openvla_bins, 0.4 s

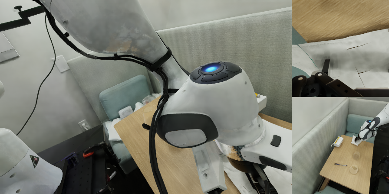R 280 218 357, 51 76 41, 7 -51 86, 88. Camera 447, -34 -81 -47

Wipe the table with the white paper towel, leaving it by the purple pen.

128 128 128 128 128 128 255
